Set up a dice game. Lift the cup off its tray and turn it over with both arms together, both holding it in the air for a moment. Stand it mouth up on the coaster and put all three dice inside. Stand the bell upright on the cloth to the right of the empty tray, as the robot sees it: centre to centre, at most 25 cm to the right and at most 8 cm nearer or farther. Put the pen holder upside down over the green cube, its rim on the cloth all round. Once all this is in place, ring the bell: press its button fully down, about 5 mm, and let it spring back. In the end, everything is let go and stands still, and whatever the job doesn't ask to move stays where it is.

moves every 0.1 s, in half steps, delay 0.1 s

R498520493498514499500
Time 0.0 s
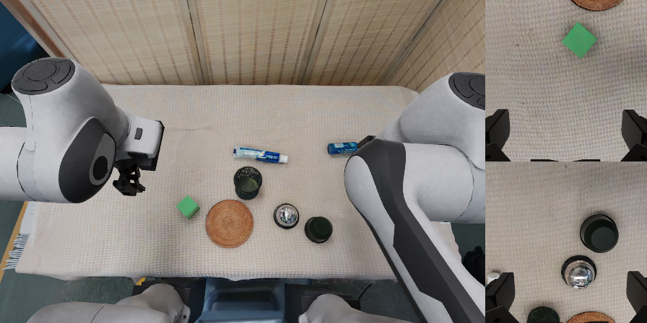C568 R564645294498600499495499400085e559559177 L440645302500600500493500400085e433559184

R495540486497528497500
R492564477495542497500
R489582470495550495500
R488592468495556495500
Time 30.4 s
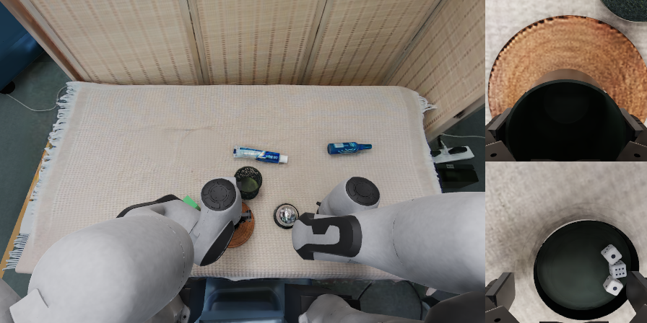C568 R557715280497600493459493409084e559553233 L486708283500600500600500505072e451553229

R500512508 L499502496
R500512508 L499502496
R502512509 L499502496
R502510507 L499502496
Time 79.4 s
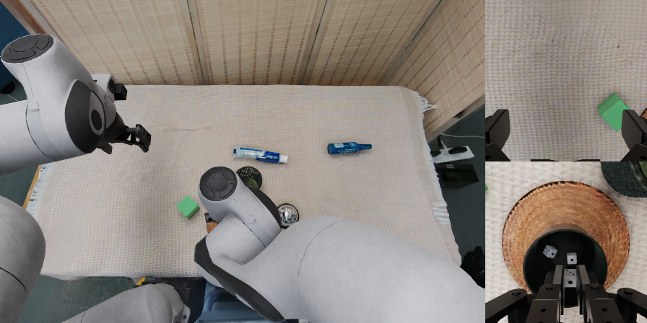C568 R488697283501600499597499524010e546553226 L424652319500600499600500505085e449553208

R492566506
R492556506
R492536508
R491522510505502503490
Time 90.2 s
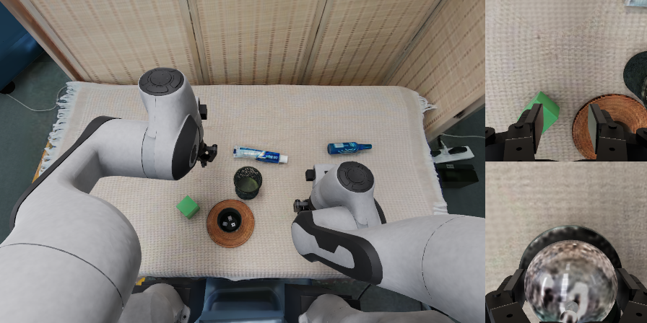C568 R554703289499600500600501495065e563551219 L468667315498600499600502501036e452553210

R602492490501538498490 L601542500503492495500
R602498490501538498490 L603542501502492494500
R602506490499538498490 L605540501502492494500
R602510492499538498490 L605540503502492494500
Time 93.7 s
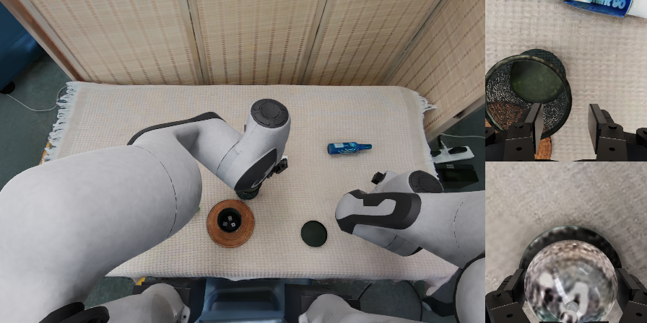C568 R590712288500600501585500447065e567554234 L510683313501600500600499504036e447554239

hold
R498508499 L502516501
R498516499 L504534499
R498516499 L506534500
R499524498 L507544496
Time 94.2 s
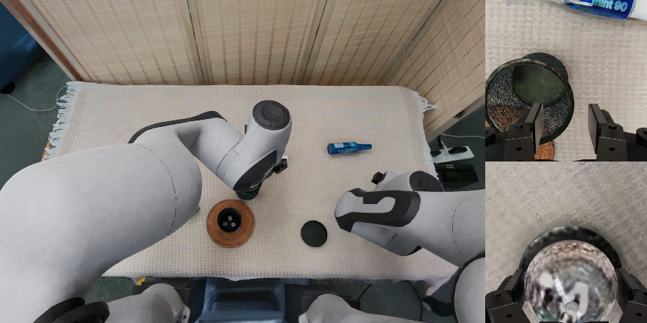C568 R590712288499600501585501447065e567554235 L510685314499600501600501503036e447555241

R501526498 L507546496
R501528498 L505546497
R502524499 L505536495
R504518501 L505532495
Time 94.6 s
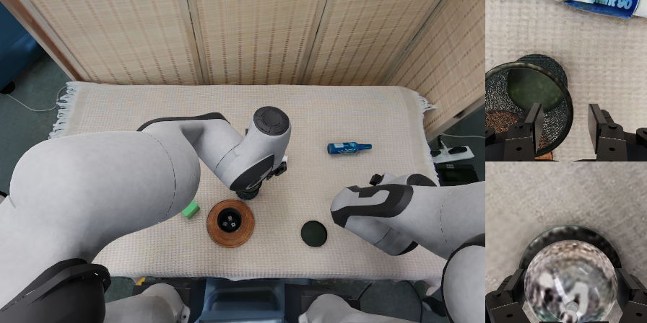C568 R589714287499600501585501448065e566555238 L510691313499600501600501503036e445556247

R503512503 L505526497
R503510503 L505526497
R503508503 L504526499
R503508503 L504526499
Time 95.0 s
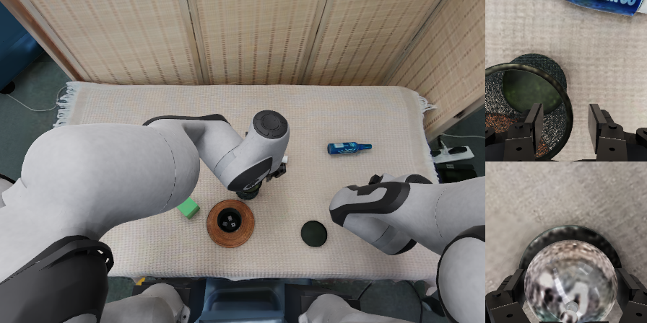C568 R590715287500600501585501448065e566556240 L511694313499600500600501503036e445557251

R503508503 L504522499
R501506502 L504516499
R499504502 L504510499
R500504500 L504506499
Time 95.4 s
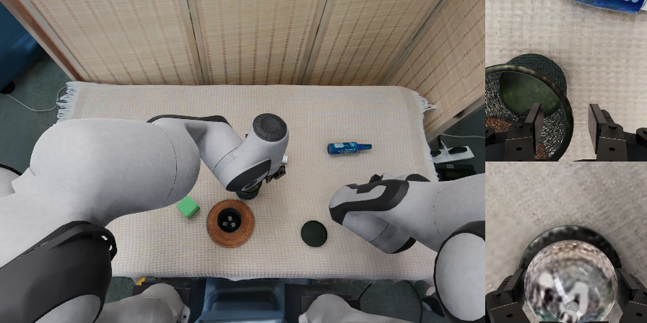C568 R590716288500600501585501447065e566556241 L511696313500600500600500503036e445558253

R501504498 L504504501
R501504498 L502504501
R501504498
hold
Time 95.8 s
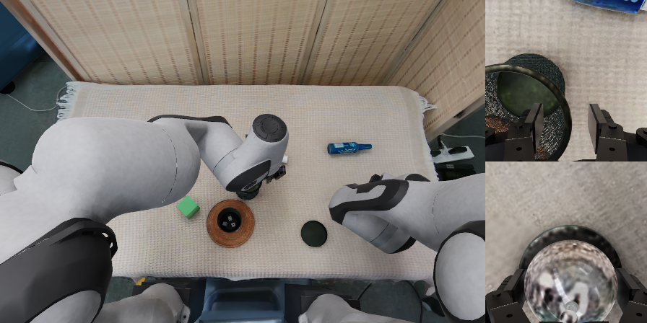C568 R590716288500600501585501447065e566556241 L511697313500600500600500504036e444559254

hold
hold
hold
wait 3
R501504498498500499520 L500498500500498500464
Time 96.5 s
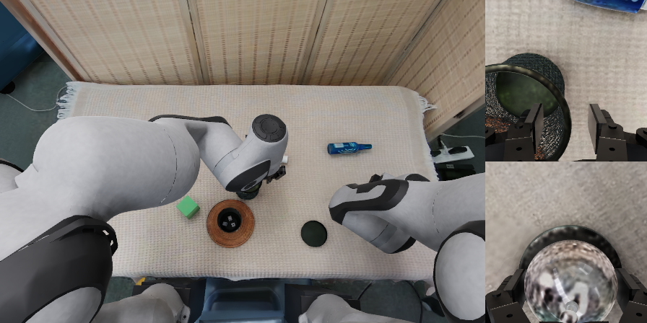C568 R590716288500600501585501447065e566556241 L511697313500600500600500504036e444559254

R501504498498500499520 L500500500500498500464
R495498495498500499520 L500500500500500500467
R490490491498500499514 L500500500500500500476
R488478493500500500505 L500490500500500500485
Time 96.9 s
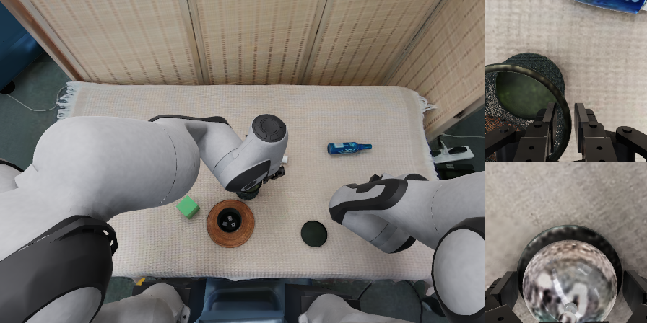C568 R590716288500600500585500448085e566556241 L511697313500600500600500504007e444559254

R488468493 L500480500499500502493
R486430490 L499438498501500496493
R483394487 L499398496500500492493
R473374485498506508500e525464281 L493376496502502484494
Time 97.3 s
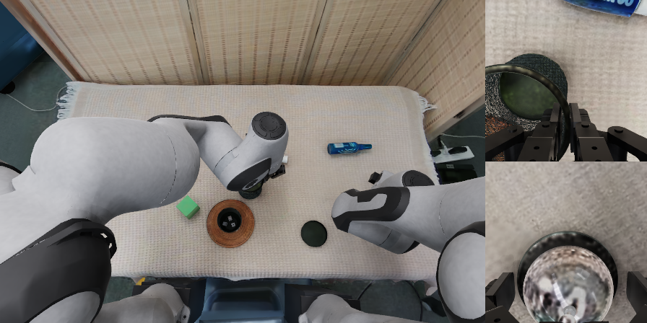C568 R591710289502600499586497449085e567554231 L514690314507600498600493507007e446557246

R465366484499510512500 L481372495506504479494
R443380487494514521500 L465384491508506471494
R428400489489516526500 L453398483510506463494
R411422493485518531500 L431420480509506459494
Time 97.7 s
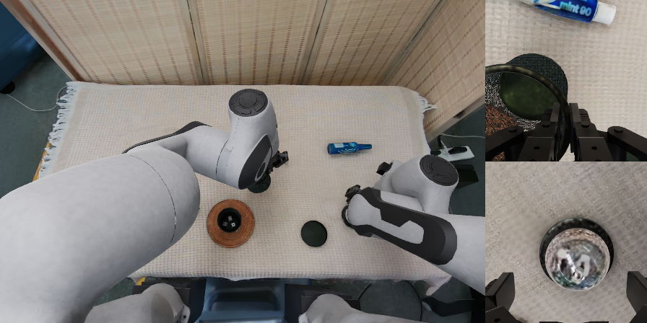C568 R587696290496600497584502445085e569551215 L514675315523597499597478507007e449553230

R399440498482520535500 L419436476508506455494
R394450501480520536500 L412450474507506452494
R394456501478520536500 L410458472507506450494
R398456502476518535500 L414462473508506448494
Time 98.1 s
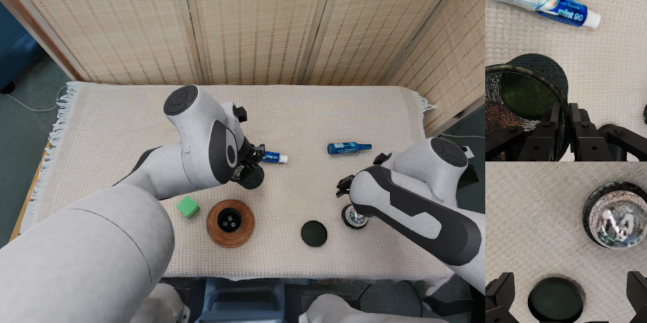C568 R573689292479597491577511438085e570551209 L500668315544590501590456507007e448552216

R400456504476518535500 L418460472508506446494
R401456505476518535500 L424458474508506446494
R403458505474518535500 L428456477511504445494
R406458504474518535500 L429454479511504443494
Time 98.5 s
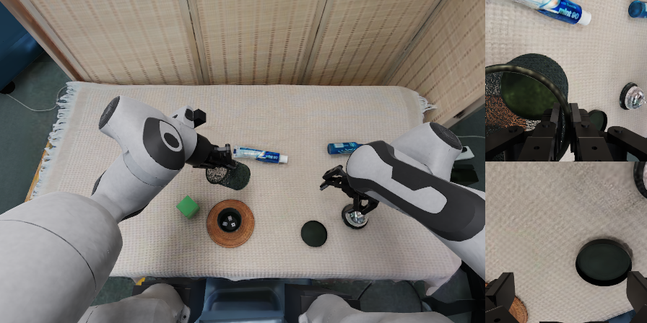C568 R558684294462591486569518430085e570551211 L486664313564577501576436507007e444552213

R406458504475518533500 L428452483511504443494
R406458504475518533500 L427452485512502441494
R406456504474516535500 L428452491512502441494
R406454504474516535500 L429456496512502441494
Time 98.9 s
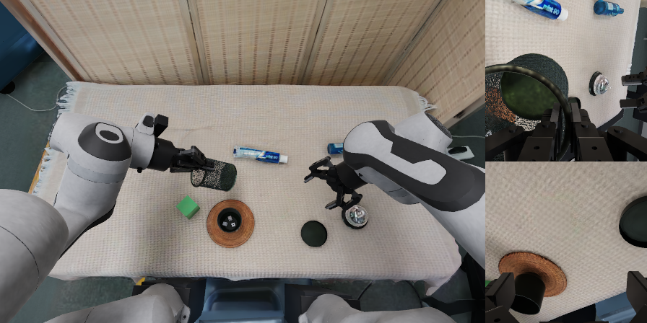C568 R545679297447583482560521423085e569551216 L472659310582558502558419507007e440551215

R406454504472516534500 L428458499512502441494
R406454504472516534500 L425458503512502441494
R406452504472516534500 L420458506514504442494
R408452504474516536500 L417458507513504443494
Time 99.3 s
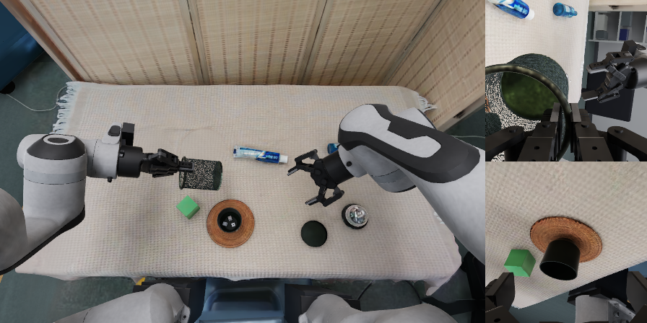C568 R531674300433571480549522416085e567552221 L460654308594534505534406506007e433551224

R408450504474514536500 L415458508513504443494
R410450505474514536500 L429464510513504452494
R410450505474514535500 L444470510513504460494
R409448507474514535500 L468476510512504472494
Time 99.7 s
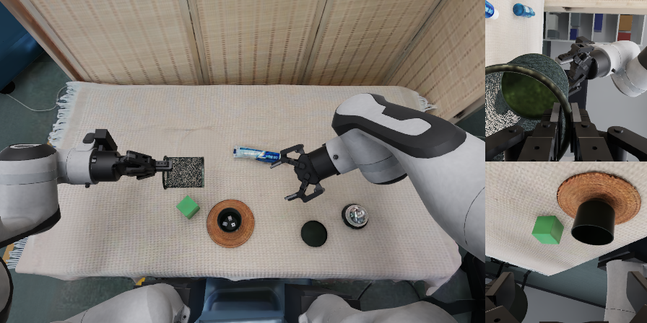C568 R515668303419555481536521409085e564552227 L448651308599511506510401506007e424553236

R407448506474514535500 L485478509513506481494
R407446506474512536500 L496478507514504487494
R408446504474512536500 L500476506513504491494
R406446504474512536500 L501474504512502493494
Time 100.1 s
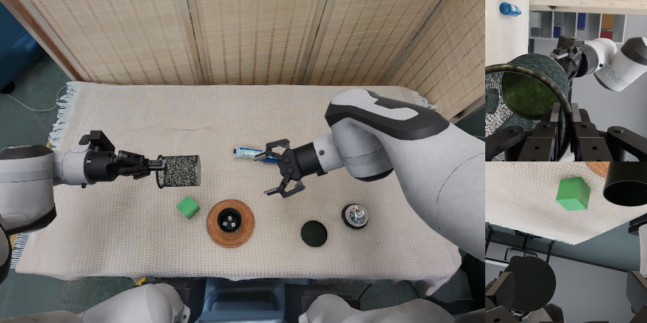C568 R504664306410541484525518405085e561553231 L447651309600507505507400506007e421555241

R406446504474512535500 L501474502512502493494
R406444504476510535500 L501480502510502494494
R408442504476510535500 L501486502507500496494
R434452501480506528500 L501494502
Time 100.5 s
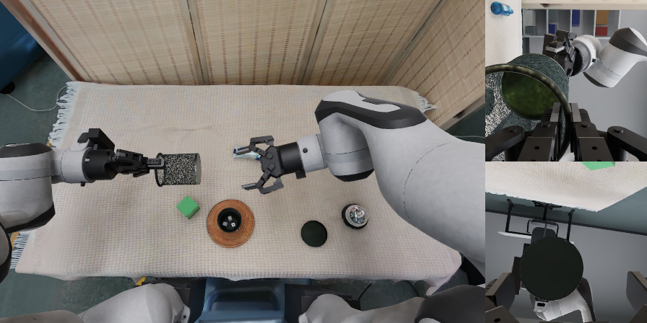C568 R490659308404525489514512402085e557554235 L447648309600505504504400501007e421555241

R440454499483504526500 L501498502
R447454498483504524500
R447452498483504524500 L503500503
R456458494486502521500 L503500503
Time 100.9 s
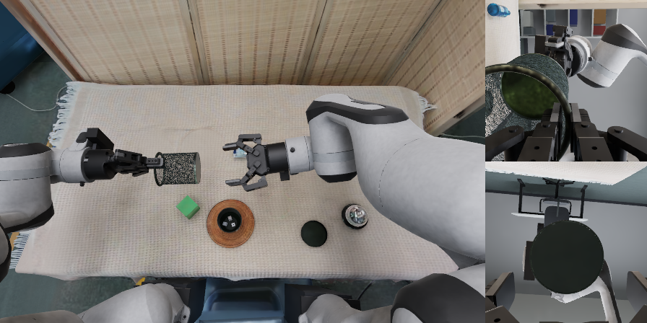C568 R481656310401514493508507401085e554555238 L447648309600504504504400500007e421555241

R460460494487500519500 L503500503
R467460493489500518500
R469460494489500518500
R471460492490498516500
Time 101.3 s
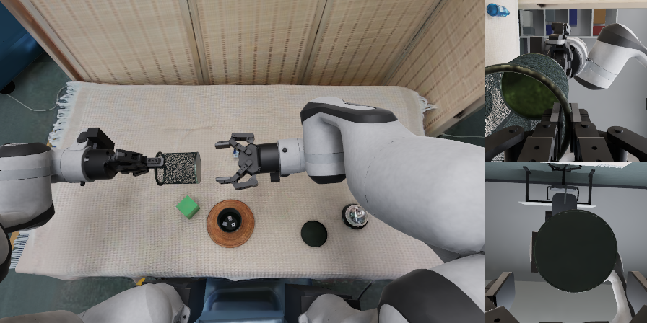C568 R478655311401509496505505400085e552556239 L447648309600504504504400500007e421555241

R473462491490498516500
R474462489490498514500
R476462489492498514500
R478462490492496514500
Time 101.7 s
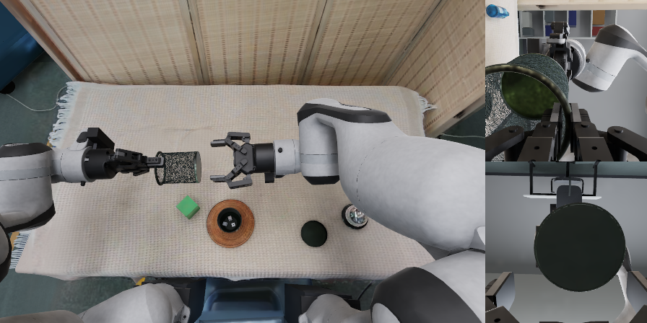C568 R475654312400506498502503400085e551556240 L447648309600504504504400500007e421555241

R483464487493496512500
R489466489493494511500
R491468487494494509500
R491466487495494509500
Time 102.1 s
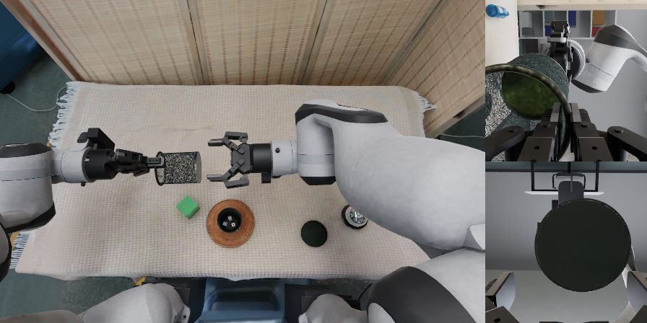C568 R473653312400504498502502400085e550556240 L447648309600503504503400500007e421555241

R491468485495494509500
R491468485495494509500
R495472488496496507500
R498480491497498505500
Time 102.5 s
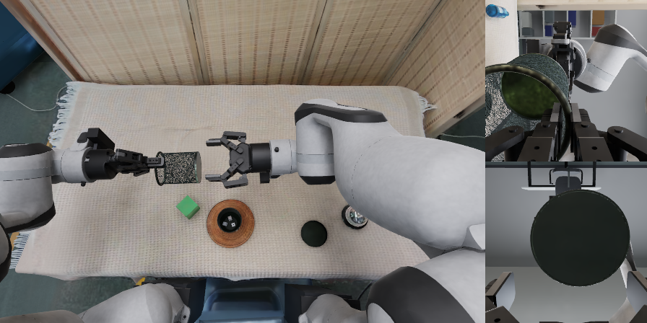C568 R472651311400501496504500400085e550556240 L447648309600503504503400500007e421555241

R503486495
R505490497
R505494497
R505496497
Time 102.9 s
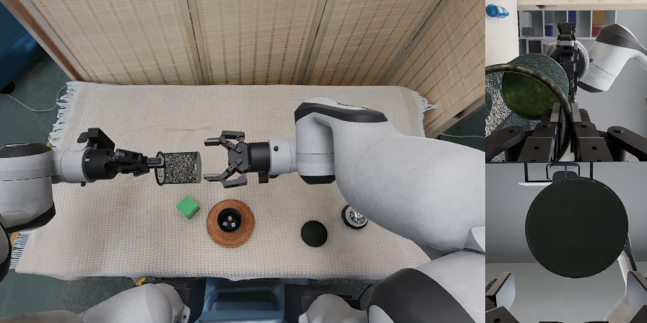C568 R472649311400500496504500400085e550556240 L447648309600503504503400500007e421555241

R503500495
R502502494
R502504492
R502504494
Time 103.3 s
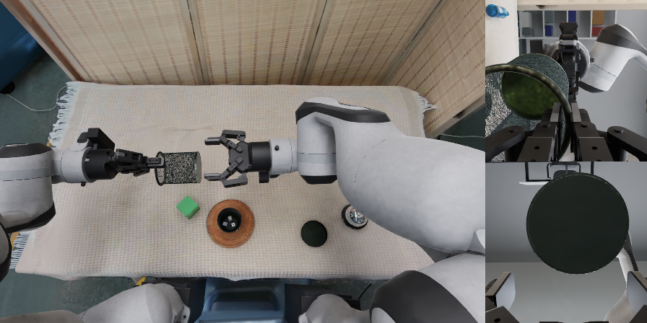C568 R472649311400500496504499400085e551556239 L447648309600503505503400500007e421555241

hold
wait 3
R484502498
R469504494
R452504493
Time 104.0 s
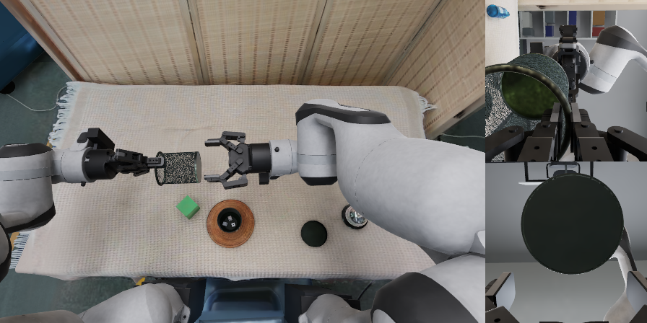C568 R472649310400500495505499400085e550556239 L447648309600504505504400500007e421555241

R441506497
R446522500
R453534504
R468536510
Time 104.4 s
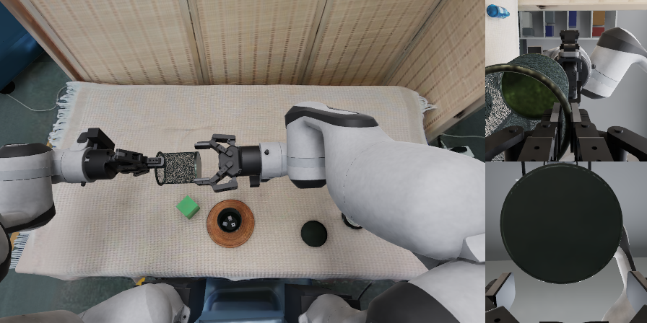C568 R465648308400498495505499400085e549556239 L447648309600504505504400500007e421555241

R479544515
R485546517
R485544517
R486544515 L500496500
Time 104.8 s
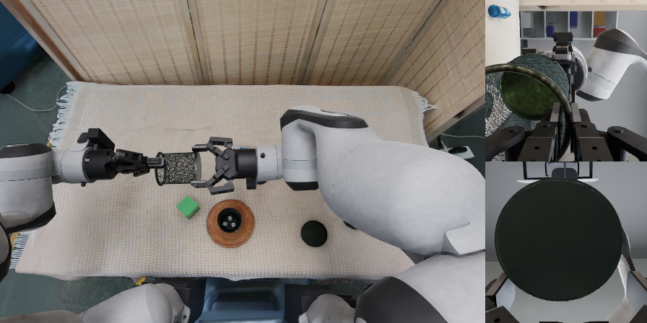C568 R464652308400499496504499400085e547557240 L447649309600504505504400501007e421555241

R486544513 L500494500
R487544511 L500494500
R485544509 L500494500
R486540507 L500494500
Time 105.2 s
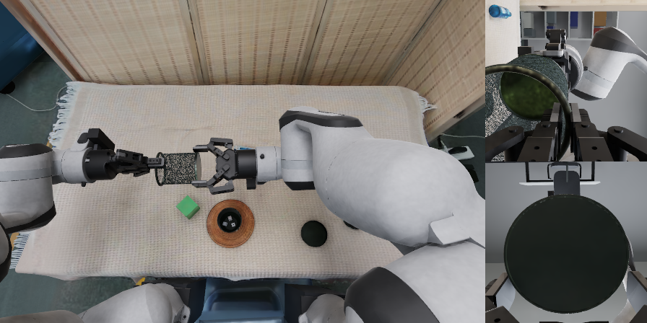C568 R464655309400500497503500400085e546558242 L447649309600504505504400501007e421555241

R486534505 L500494500
R486528505 L500496500
R486522505
R487520503
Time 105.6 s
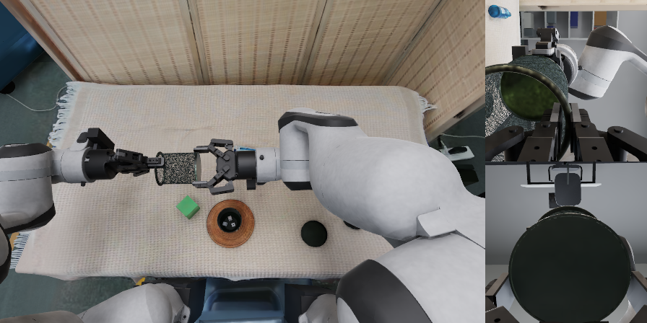C568 R464657309400501497503499400085e544559244 L447648309600504505504400500007e421555241

R489516503
R493510504
R497502505
R500496506
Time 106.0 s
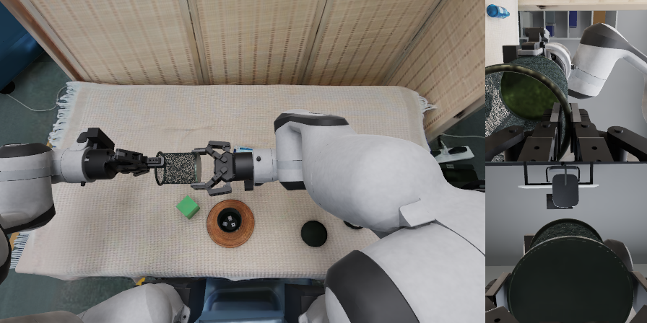C568 R462660309400500495505499400085e543560246 L447648309600504505504400500007e421555241

R503494505
R503492505
R503494503
R503494503
